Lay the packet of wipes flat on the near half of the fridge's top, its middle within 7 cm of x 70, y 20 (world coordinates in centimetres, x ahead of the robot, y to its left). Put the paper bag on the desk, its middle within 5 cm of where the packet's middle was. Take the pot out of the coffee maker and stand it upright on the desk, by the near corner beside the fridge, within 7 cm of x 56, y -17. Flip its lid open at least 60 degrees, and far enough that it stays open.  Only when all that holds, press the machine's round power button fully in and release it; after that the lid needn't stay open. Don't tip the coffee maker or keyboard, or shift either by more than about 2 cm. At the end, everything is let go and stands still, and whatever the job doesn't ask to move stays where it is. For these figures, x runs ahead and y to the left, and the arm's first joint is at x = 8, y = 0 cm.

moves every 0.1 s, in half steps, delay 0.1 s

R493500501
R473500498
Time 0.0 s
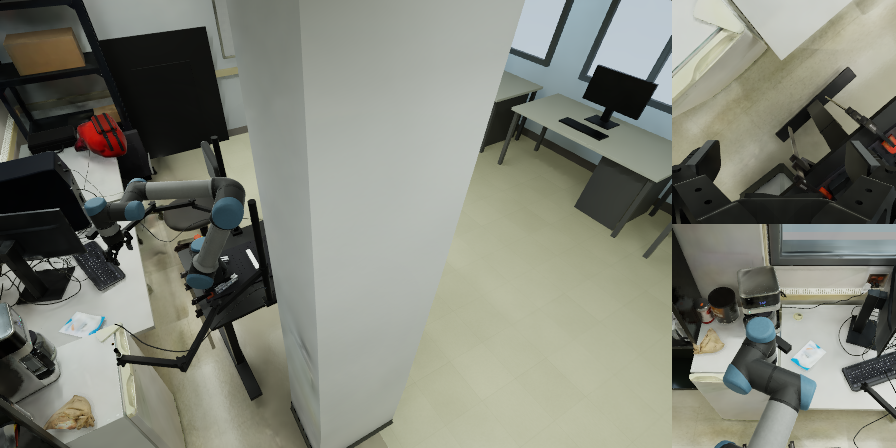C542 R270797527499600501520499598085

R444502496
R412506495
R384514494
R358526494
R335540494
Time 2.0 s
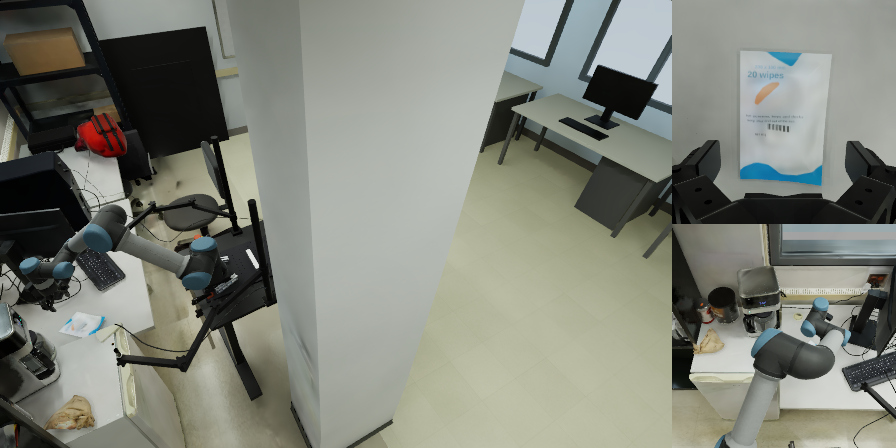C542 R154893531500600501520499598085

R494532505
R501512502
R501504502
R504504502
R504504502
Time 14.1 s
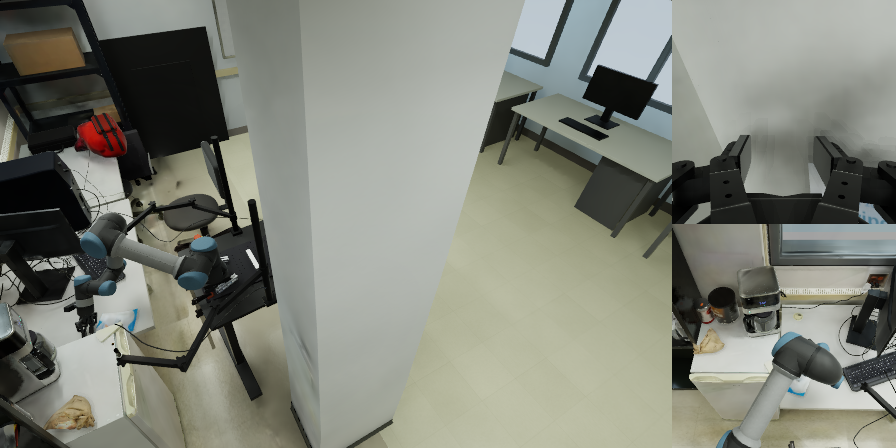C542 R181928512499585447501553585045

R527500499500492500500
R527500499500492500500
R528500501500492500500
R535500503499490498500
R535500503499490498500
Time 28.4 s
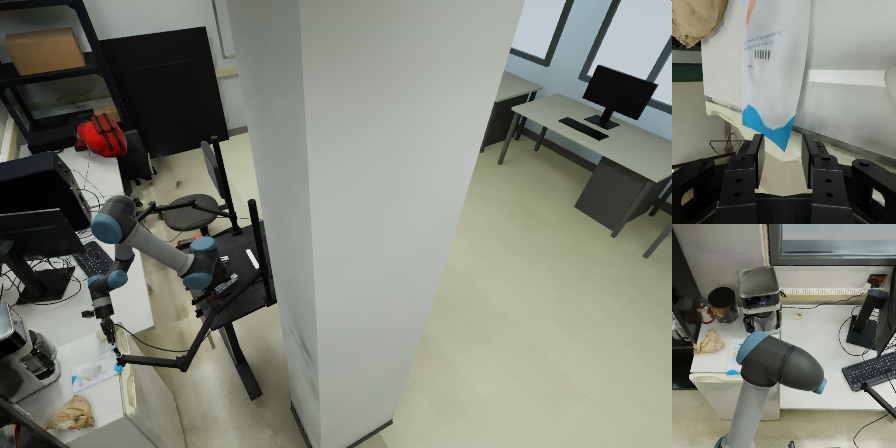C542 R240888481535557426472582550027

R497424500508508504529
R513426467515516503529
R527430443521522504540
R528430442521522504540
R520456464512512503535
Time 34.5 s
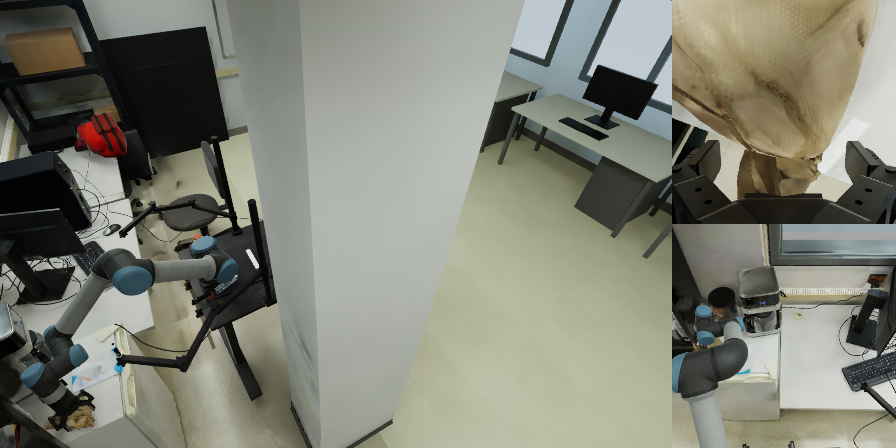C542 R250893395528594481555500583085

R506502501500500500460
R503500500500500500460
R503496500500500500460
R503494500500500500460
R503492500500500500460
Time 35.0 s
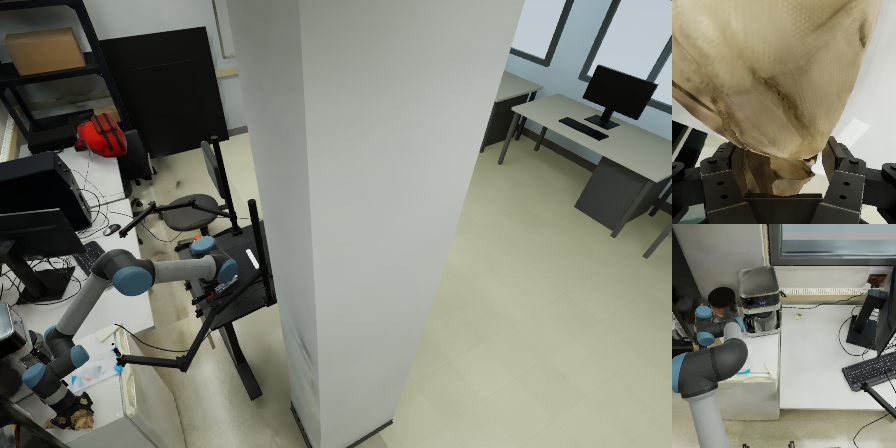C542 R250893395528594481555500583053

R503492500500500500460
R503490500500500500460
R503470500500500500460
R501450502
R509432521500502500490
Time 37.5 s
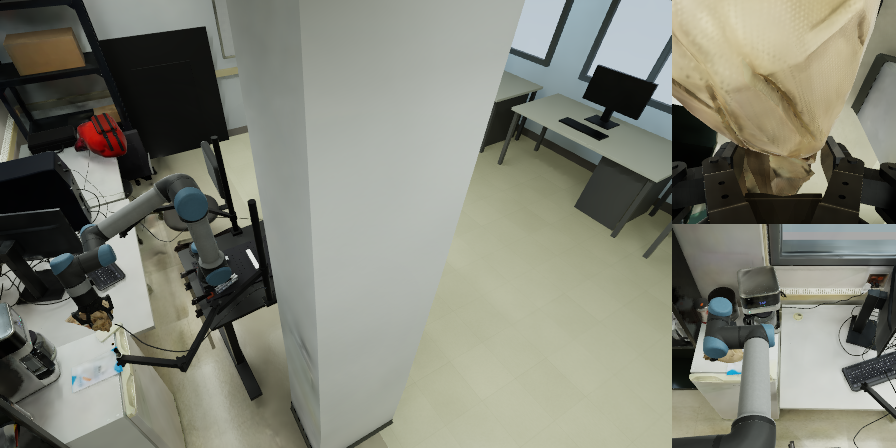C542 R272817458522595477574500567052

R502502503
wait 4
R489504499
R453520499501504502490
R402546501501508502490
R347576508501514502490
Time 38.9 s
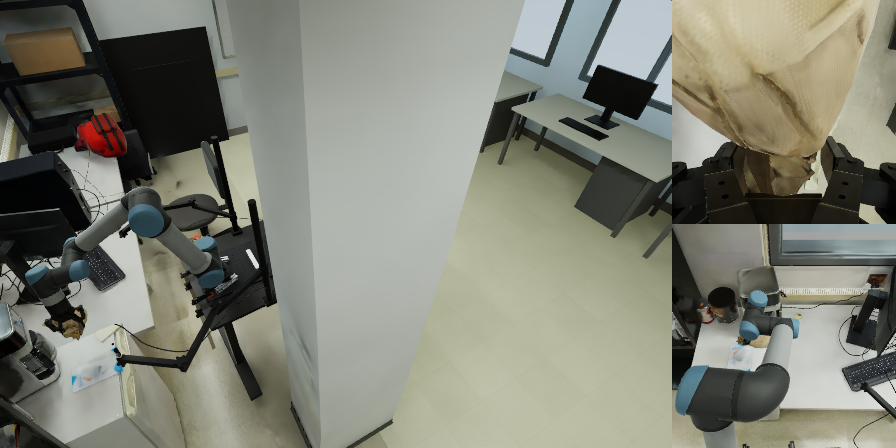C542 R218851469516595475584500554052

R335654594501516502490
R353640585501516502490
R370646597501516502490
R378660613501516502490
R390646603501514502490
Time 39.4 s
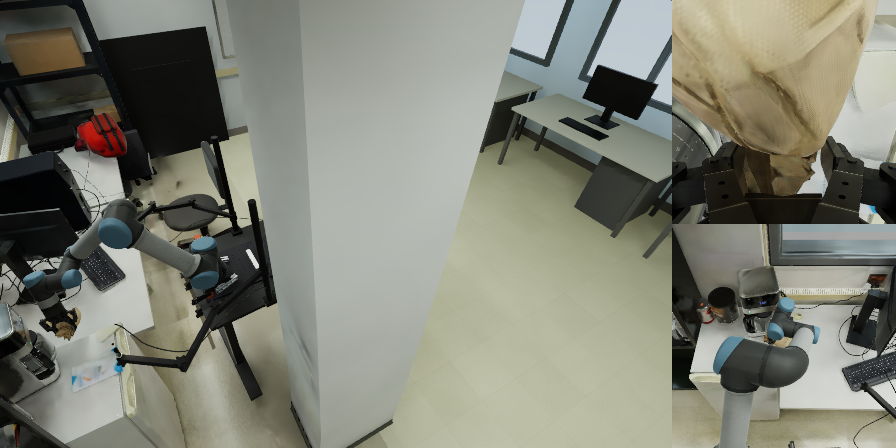C542 R186885491512596474590500543052

R415636602501514502490
R426638604501514502490
R418674632501516502490
R446634603500512500490
R471586566500508500490
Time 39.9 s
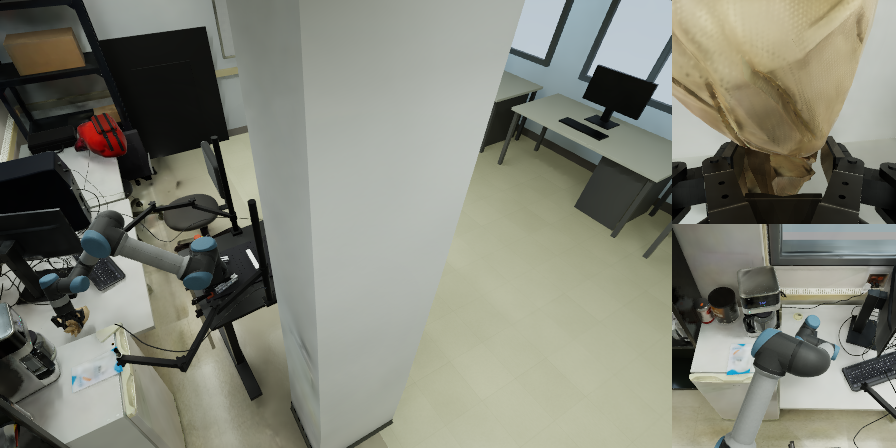C542 R172915514509596474594501534052

R485540530
R495512507
hold
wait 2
R497514500
R500526500
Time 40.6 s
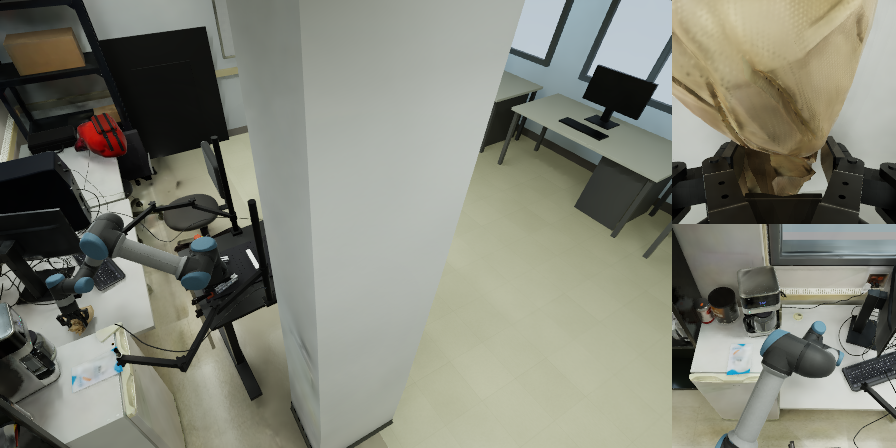C542 R171918516509596474594501533052

R500526500
R500522500
R497520500
R499516498500498500531
R500508500500498500531
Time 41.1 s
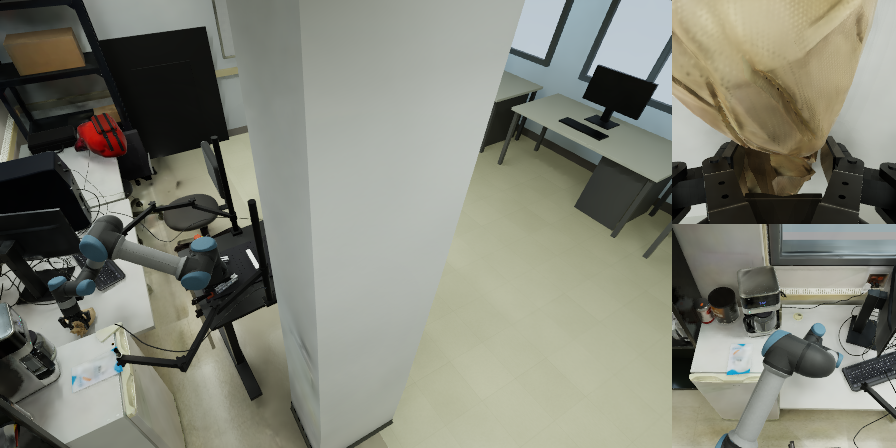C542 R171923516509596474594500533052

R500502500500500500531
R500502500500500500525
R500502500500500500514
hold
hold
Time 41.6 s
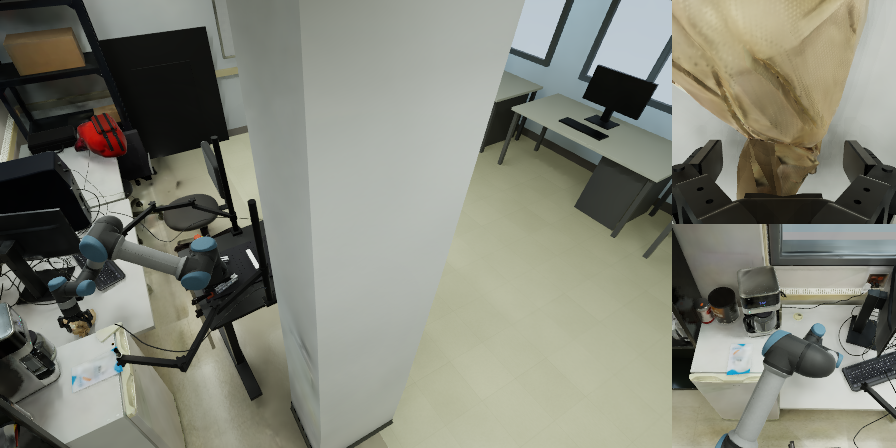C542 R171923517509596474594501534082

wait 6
R496456511
R492414522
R500392520501492507492
R512406509501482514492
R526406497502470522481
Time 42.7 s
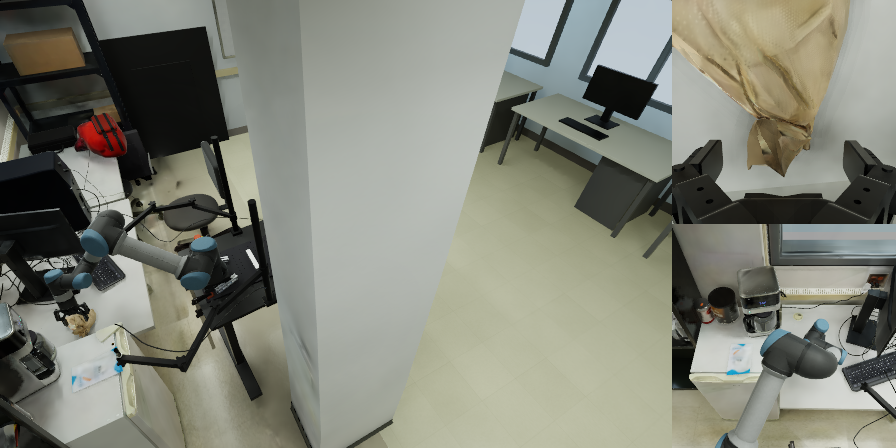C542 R171909519507596474593504537075

R529394495501464524488
R533384494501462527478
R533382494502462529488
R532384493502462529478
R532384493501462527486
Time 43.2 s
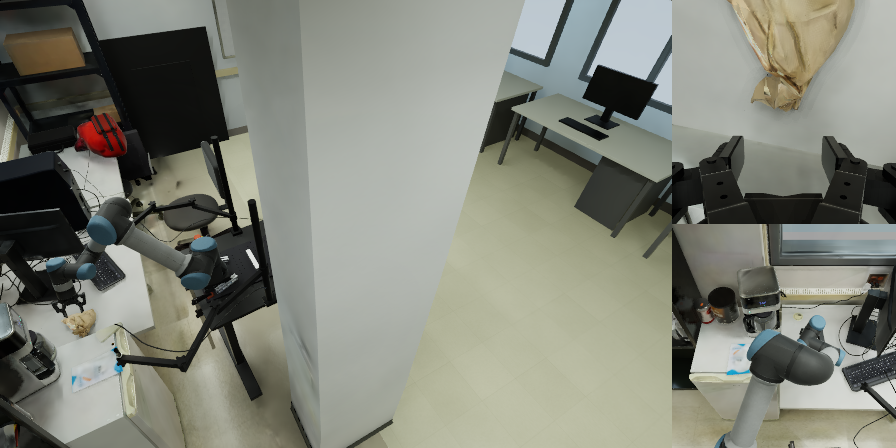C542 R178883518493597475574522564047

R531396494500466526480
R528406493500470523490
R518444496500482513492
R507474499501492504500
hold
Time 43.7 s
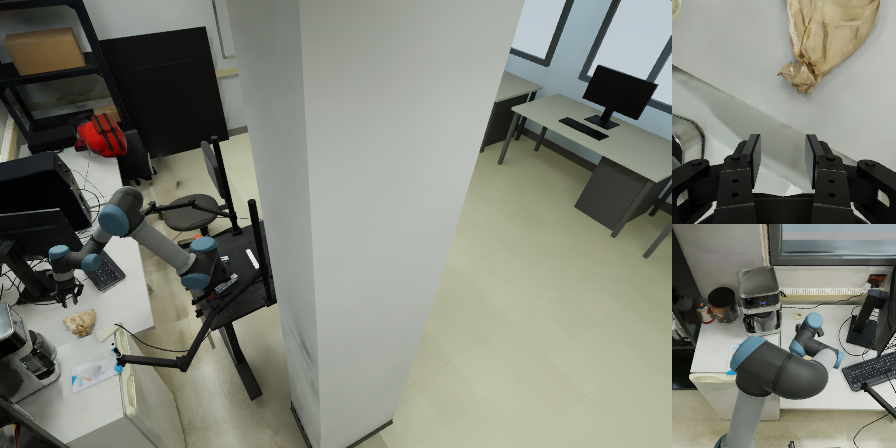C542 R182869517486595474559530575032

hold
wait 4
R501498494498498501500
R500498484499490506500
R501498469497480512500
R501500453496468518500
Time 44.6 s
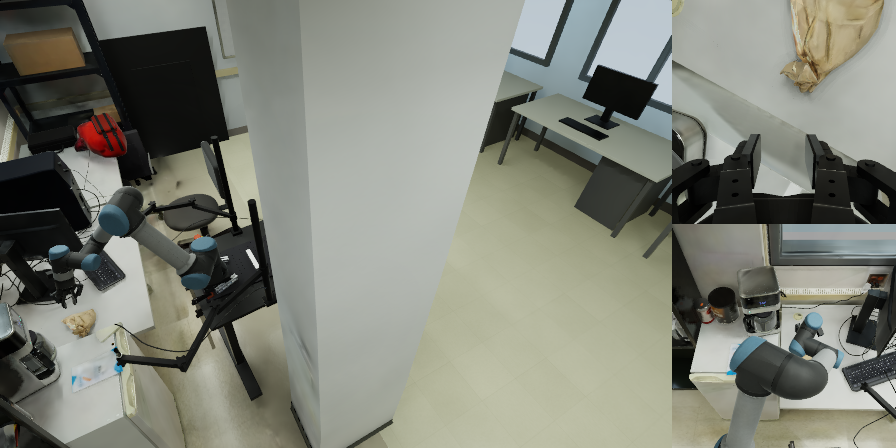C542 R182868515484595473554532578032

R503500439494460522500
R505498428497450528500
R509496417496444534500
R514496408497438538500
R519494401496434541500
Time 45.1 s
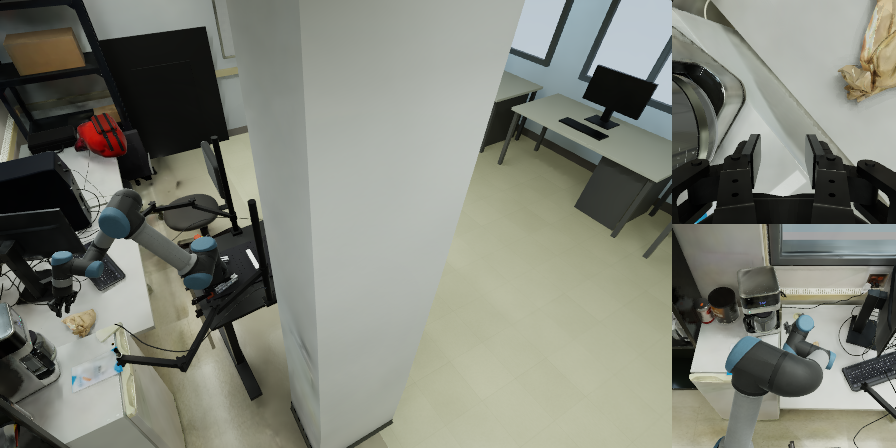C542 R183867499475589461513543590032

R527490398497432545500
R534486397497430548500
R540486398498432550500
R545484401499432551500
R549482406501436550500
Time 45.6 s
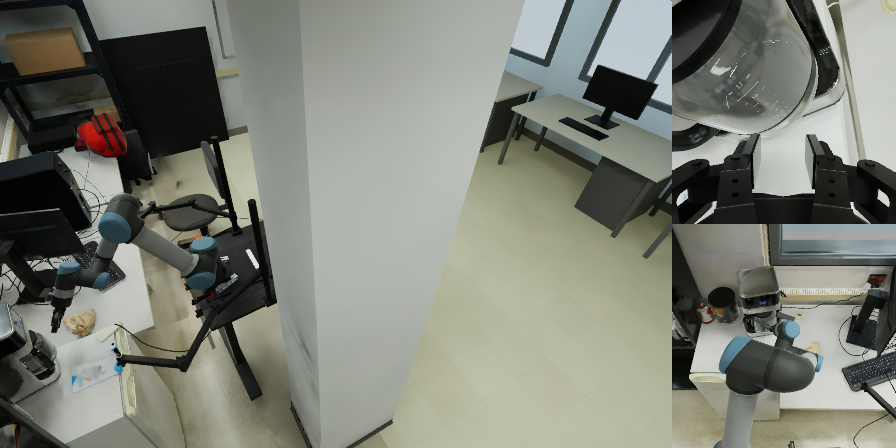C542 R189863476468577445451536579032

R553480413501440550500
R552482421500446548500
R553484431500452546500
R548486442500458538500
R541490452502466532500
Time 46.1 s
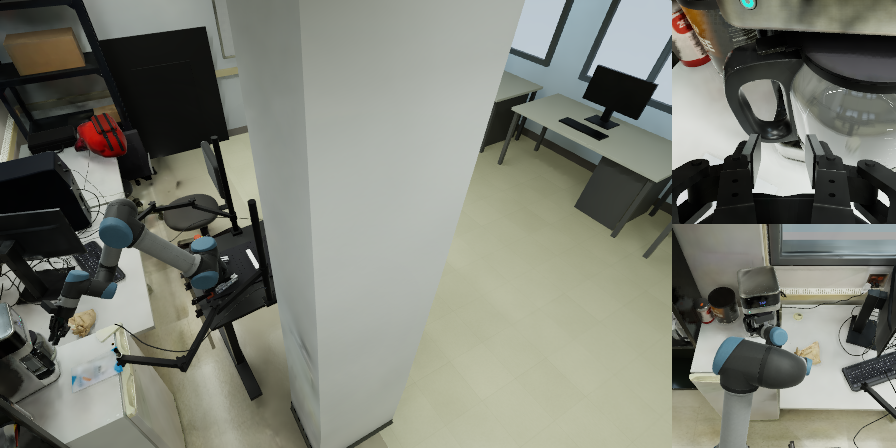C542 R201857458468564430412508548032

R531494465500474523500
R521498478501484514500
R511502491499494506500
R506504498
R503504500
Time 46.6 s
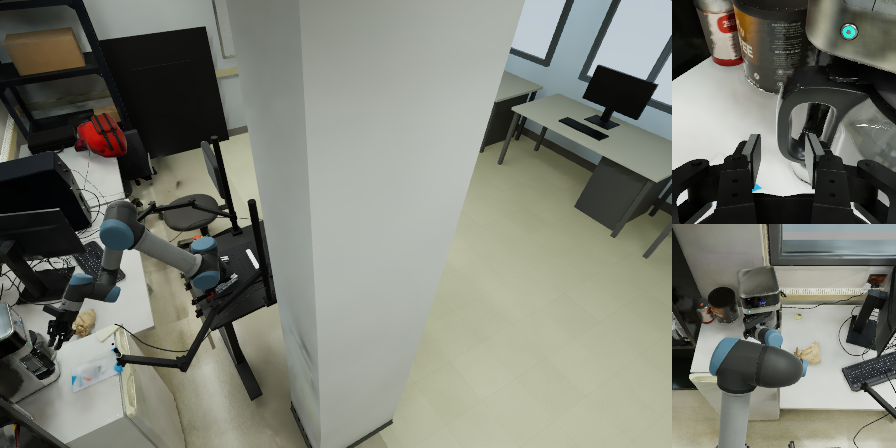C542 R205856454469561428408500540032

R503504500
R500504500
R500504500
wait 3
R495508491
R491514482
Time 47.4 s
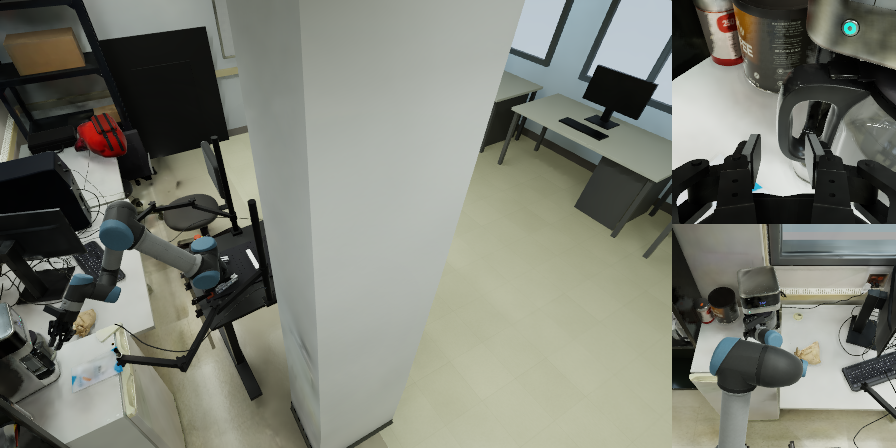C542 R205857454469562428408500540032

R489520476500502500500
R486518475
R486518475500504500500
R487514480
R488512479
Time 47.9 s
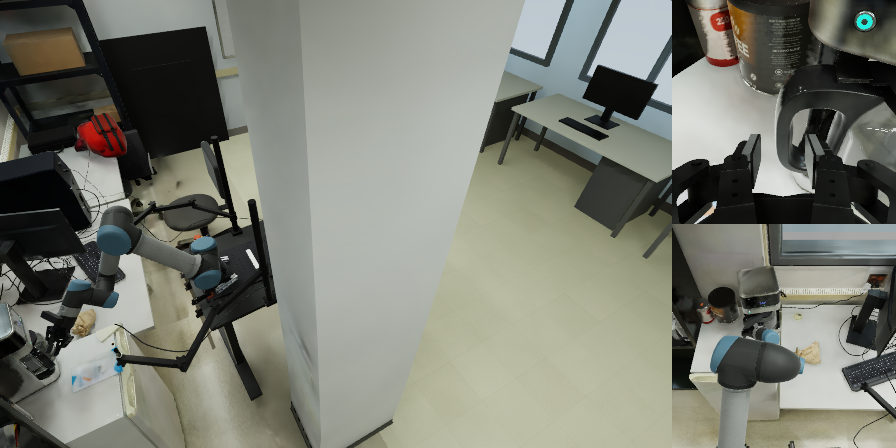C542 R202861449468562428409500541032

R487508477
R485508471
R485510471
R484510470
R489508476
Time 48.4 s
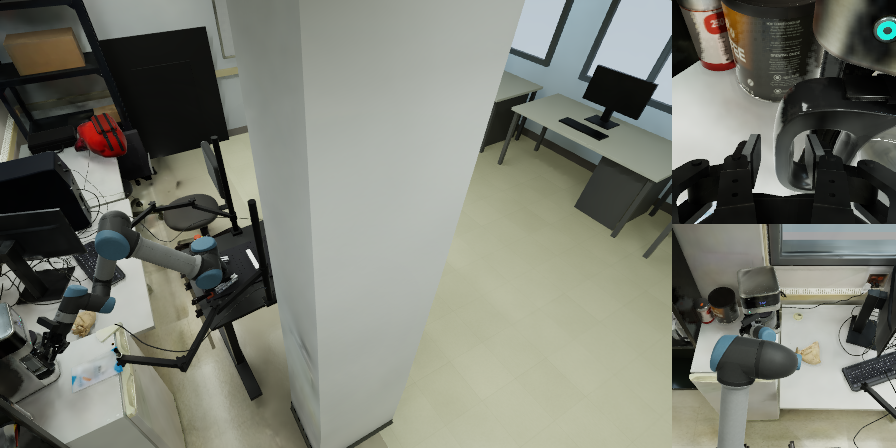C542 R200863443468562428409500541032

R492504486500500500468
R498502497500500500468
R497500500500500500469
R497500500500500500483
R497498500500500500487
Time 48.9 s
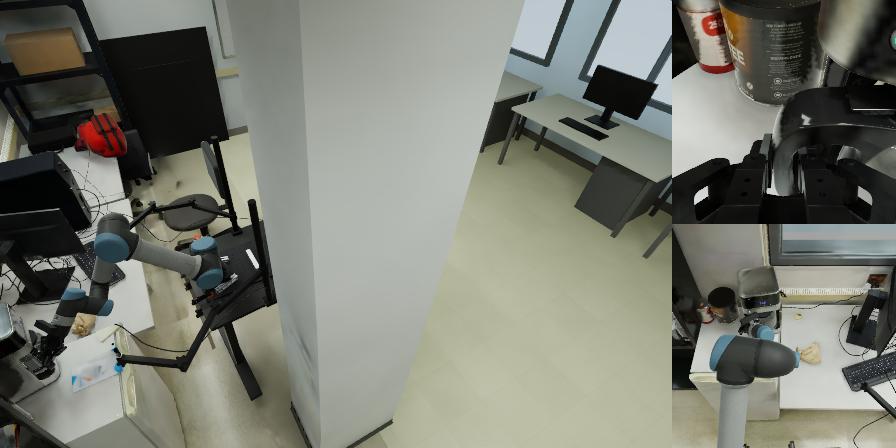C542 R199864442468562428409500541013

R497498500498500501487
R497498500500500500487
hold
hold
hold
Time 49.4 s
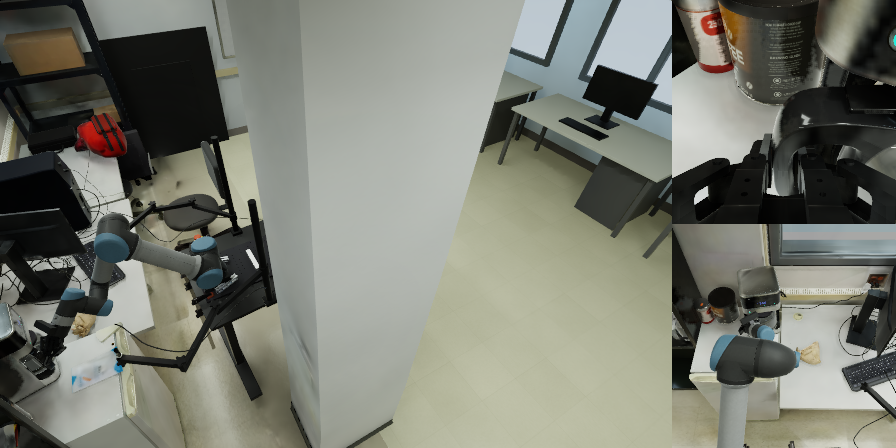C542 R199864441468562428409500541013

hold
R500492500
R500486500
R509486508
R520492515
R527496522
R526496523
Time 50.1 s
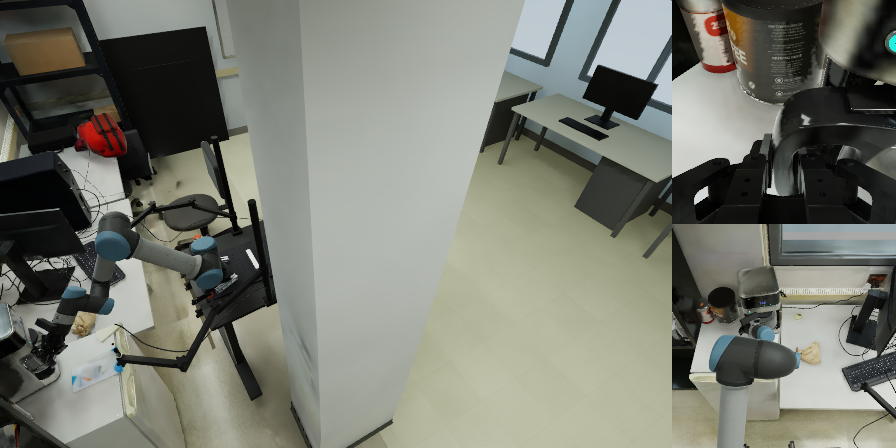C542 R201862443468562428409501541013

R517496515
R517496515
R520496515
R524496522
R524494522
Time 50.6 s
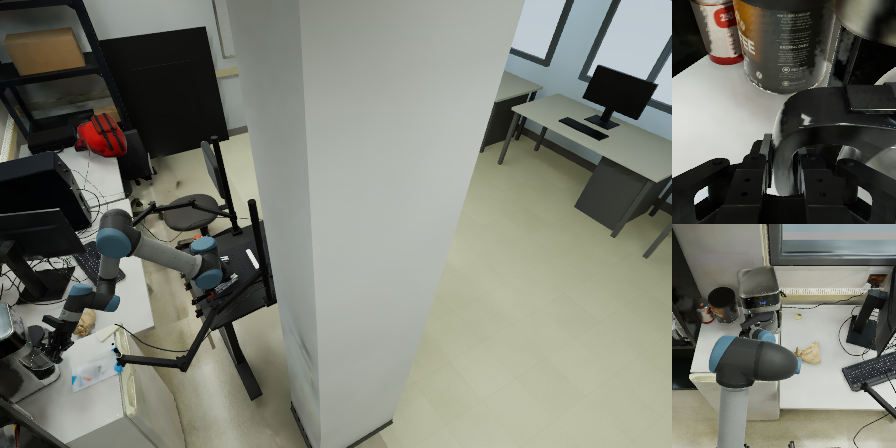C542 R206863448468562429409501541013

R524494522
R527494522
R520496515
R520496515
R521496517
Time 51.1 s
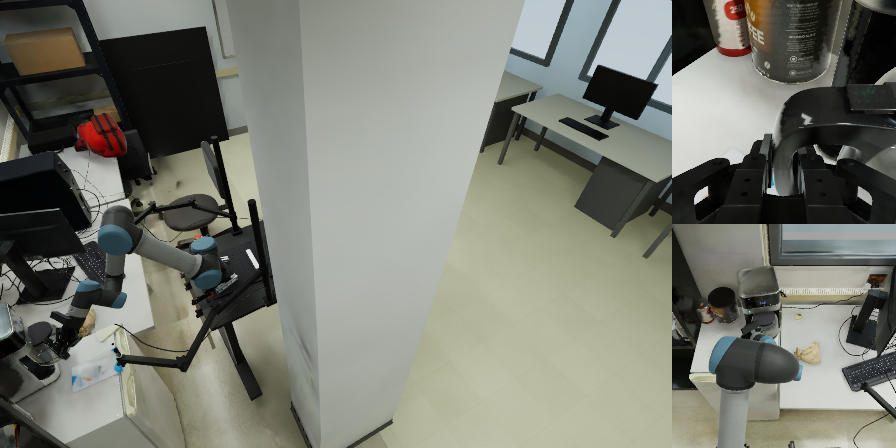C542 R211863452468562429409501541013

R526496523
R526494523
R526494523
R527496522
R520496515
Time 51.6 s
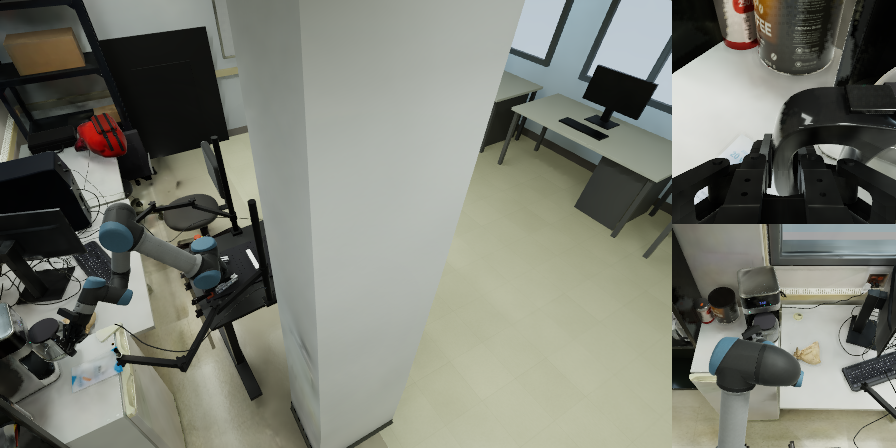C542 R217862457468562429409501541013

R520496515
R521496517
R526498523
R526496523
R517496515
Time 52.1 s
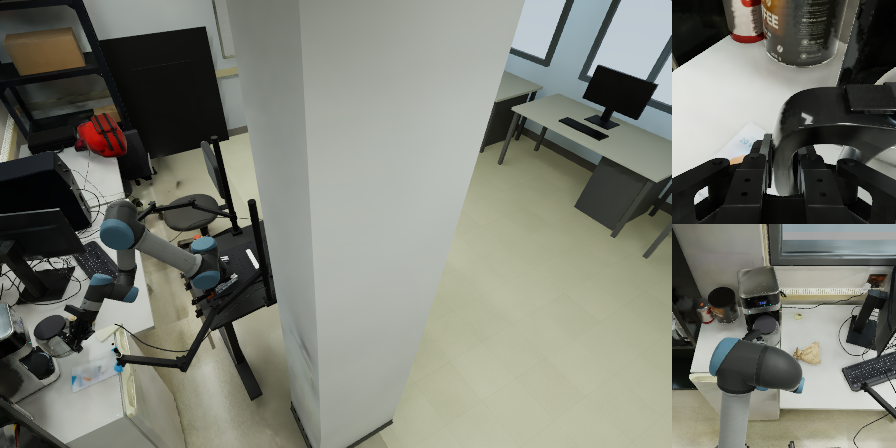C542 R221862461468562429409501541013

R515472529498496501490
R512448544498492501490
R517418573498486501490
R518408582500484500490
R518410582501484502490
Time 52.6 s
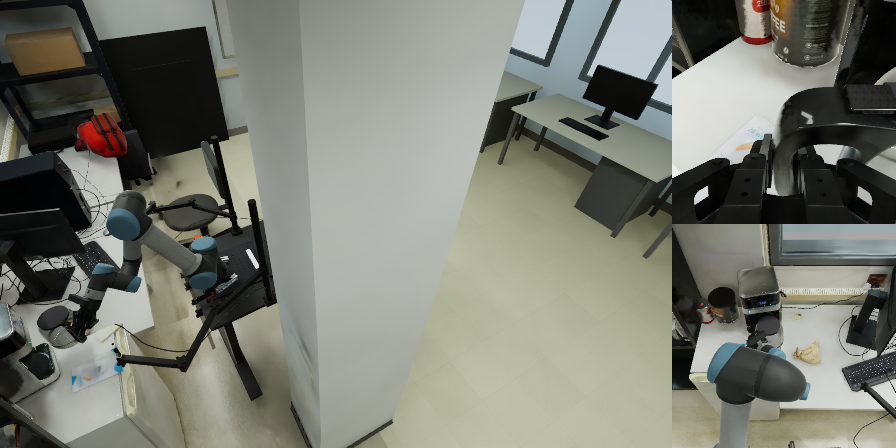C542 R224851472473562426406501535013

R518420572501488502490
R510454543498492501490
R506480518
hold
hold
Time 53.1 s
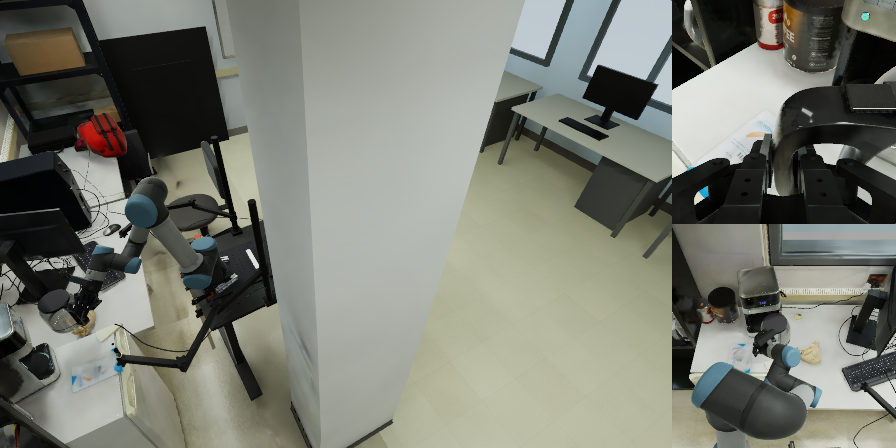C542 R226841481477561424404500529013

hold
R500504503
R495516514503500500490
R489536531507498499490
R484556551510496500490
R482574568512492499490
R482588580512492499490
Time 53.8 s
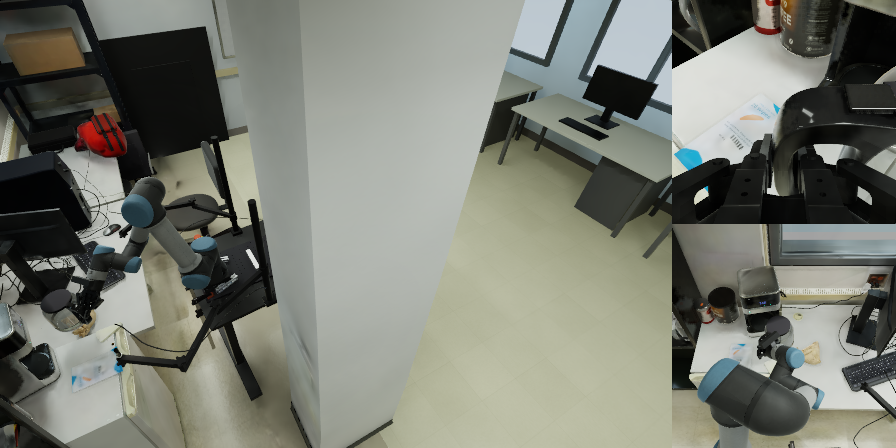C542 R224849489478565427404499527013

R487598591512490496490
R492606597510488497490
R503608602509484495490
R512610603506484495490
R523606604503482495490
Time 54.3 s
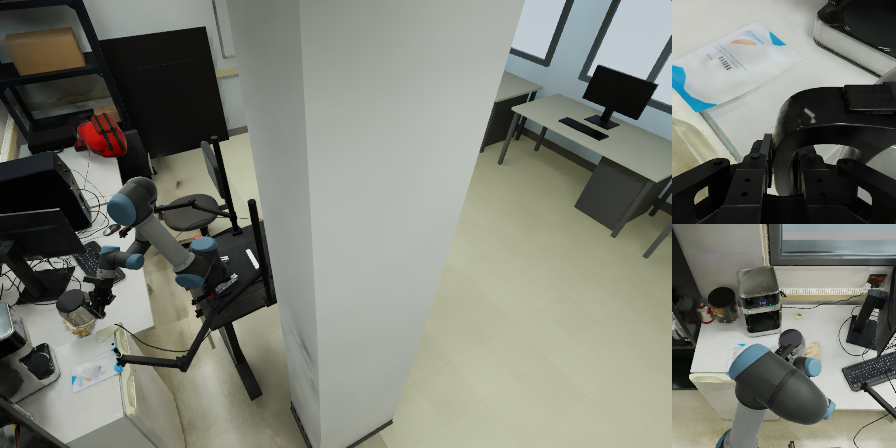C542 R223872510488571431401499517013

R531600598499482496490
R540592590496482498490
R546584581493482498490
R550576570492484499490
R551566559489484499490
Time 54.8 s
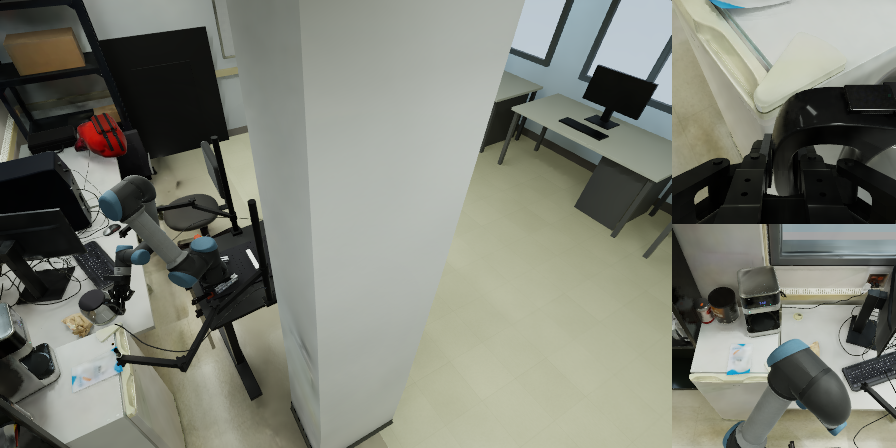C542 R232892530499569428400502503013

R548554549487488500490
R545544538488488501490
R538532529488492501490
R530524519491494502490
R520514512493496501490
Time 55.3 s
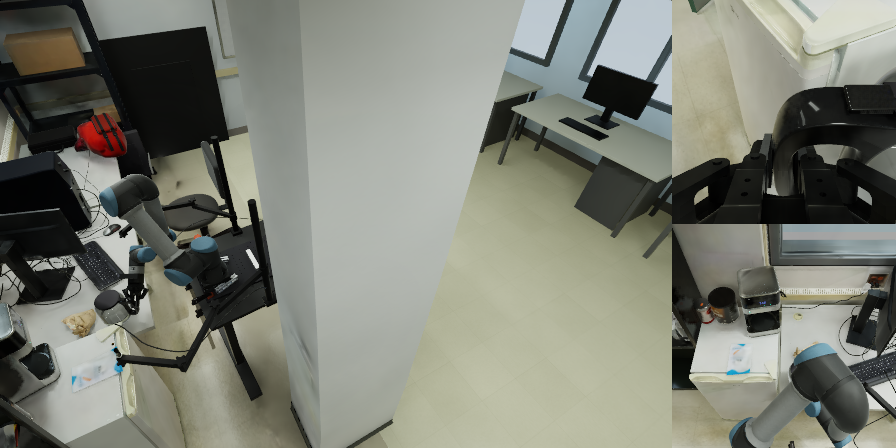C542 R241901538504562422400500495013

R509508505
R504502499
hold
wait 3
R502512499
R500524500
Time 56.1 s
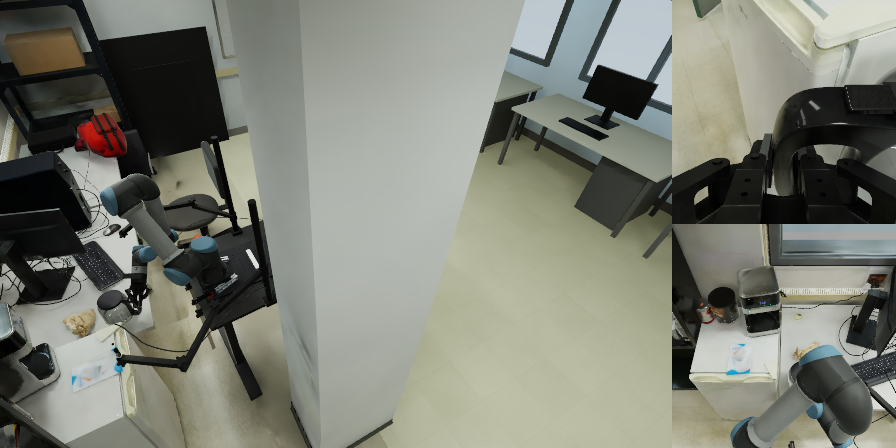C542 R242903539505561421400500494013

R500524500
R498518501
R498514501
R498514501
R498510501
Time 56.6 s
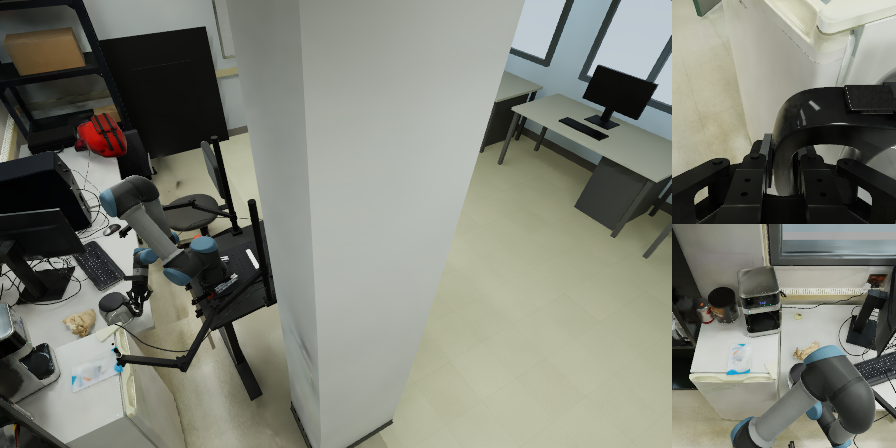C542 R242907539505561421400500494013

R498506501500500500519
R498502501500500500519
R498500501500500500519
R498500501501500502512
hold
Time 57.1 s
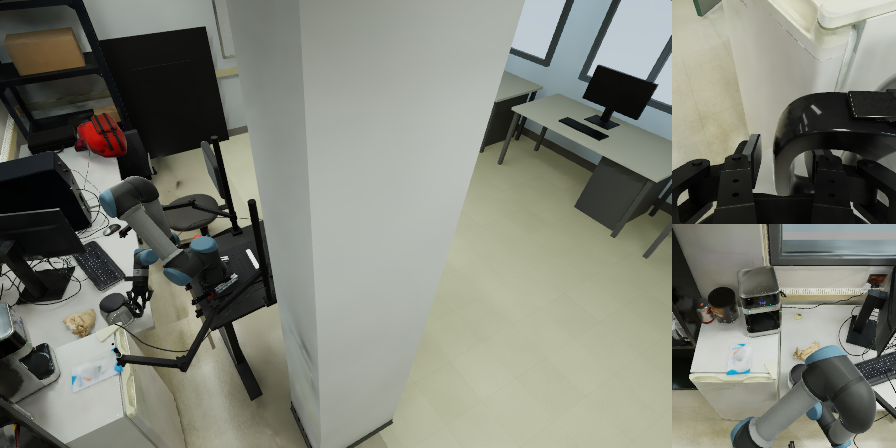C542 R242907539505561421400500494032

hold
hold
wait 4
R500484516
R499468531
R497448551
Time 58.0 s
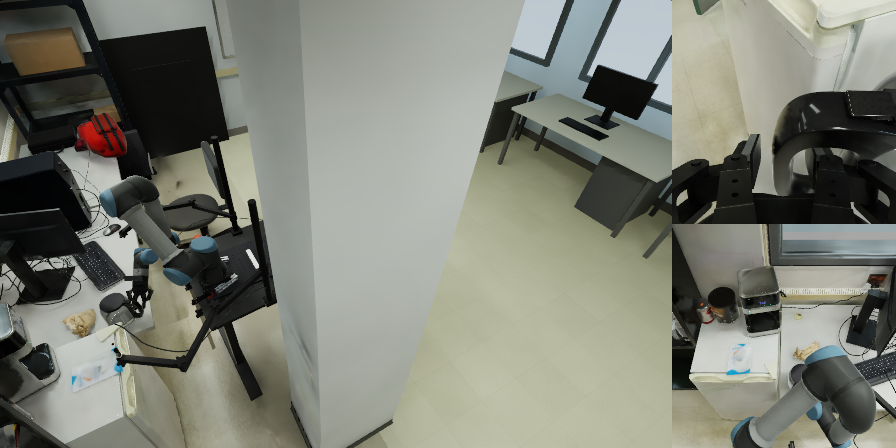C542 R242905541505561421400500494032

R497442558
R492446545503510498516
R490458526508522497516
R486460511511534494537
R484454512512540496526
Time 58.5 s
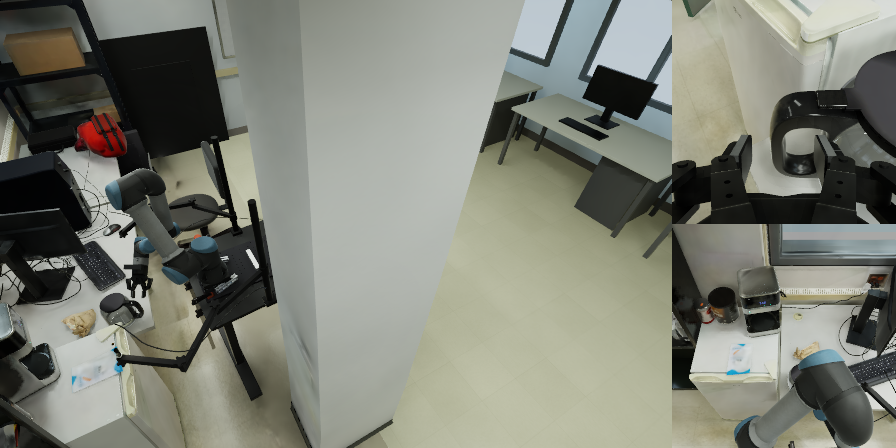C542 R240893549495565424400502508054

R484454512511538494537
R486458511511534494526
R492476506506518498515
R497490502503508500500
hold
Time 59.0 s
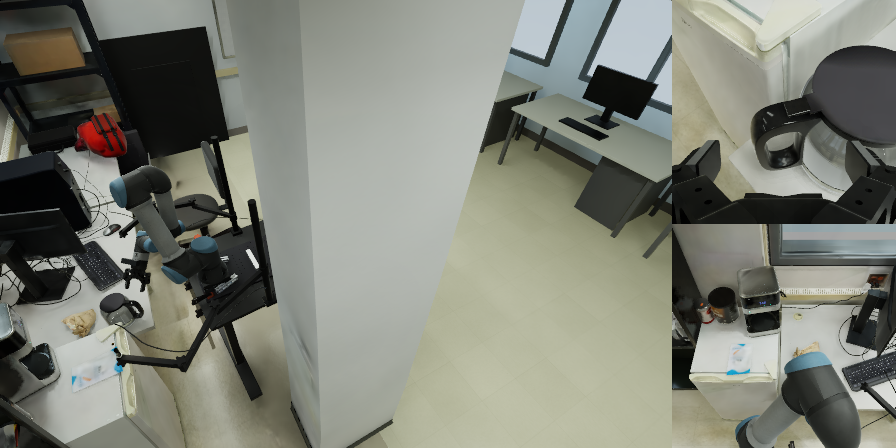C542 R238887551484569430403503525085

hold
hold
R499502498500502497500
R496504498502504496500
R493508498507508492500
R490512500511512491500
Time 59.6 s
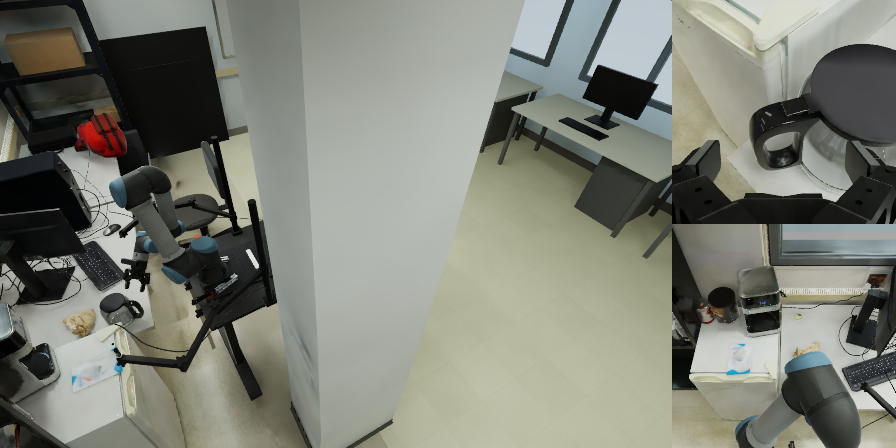C542 R237888551483572432404505529085

R486516498514516489500
R480516498515520490500
R478514497517526489500
R475512497517530492500
R474508495517532492500
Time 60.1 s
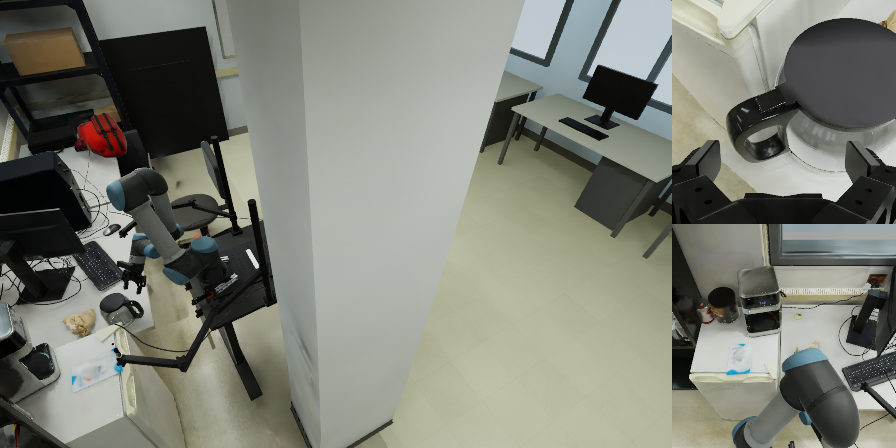C542 R232890551477581445412507547085

R471504492513534495500
R471498492512536496500
R471494489510538500500
R474490490508536501500
R476486488505532503500
